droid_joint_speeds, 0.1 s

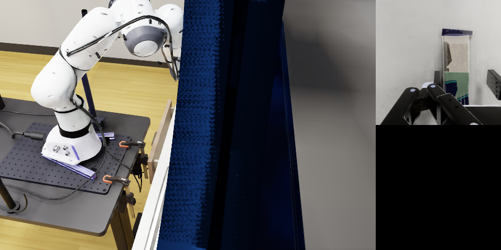R joints 2 43 34 -117 -53 125 -18, 438 243 215, -3 -39 -92, -100 2 2, 64. Camera 572 -828 1223, -13 73 -68, 98 18 0

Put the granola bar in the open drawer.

[-0.01, 0.01, 0.01, 0.01, -0.01, -0.02, -0.01, 0.27]
